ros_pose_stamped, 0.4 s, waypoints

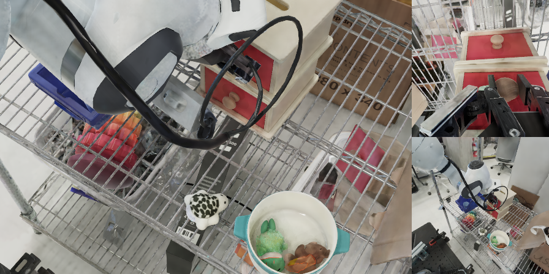R 722 79 163, 42 -4 -91, 8 100 0, 33. Camera 275 -207 910, 39 28 -88, 59 -81 0
pose: {position: {x: 0.7218, y: 0.0786, z: 0.1634}, orientation: {x: 0.038, y: 0.975, z: -0.010, w: 0.217}}
gripper: {position: 0.0326}

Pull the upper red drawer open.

pose: {position: {x: 0.6718, y: 0.0793, z: 0.1634}, orientation: {x: 0.036, y: 0.976, z: -0.011, w: 0.215}}
gripper: {position: 0.0000}
